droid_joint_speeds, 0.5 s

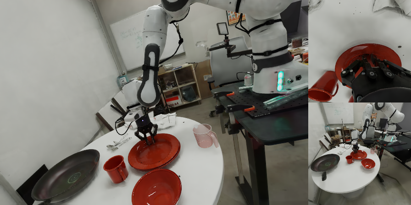R joints -13 54 11 -105 -12 157 -103, 600 -2 24, -2 8 -100, -95 -30 0, 22. Camera 381 672 455, 18 -94 -30, -95 -9 -31

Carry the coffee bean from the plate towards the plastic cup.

[-0.01, 0.00, 0.01, 0.00, -0.02, 0.00, 0.01, 0.74]
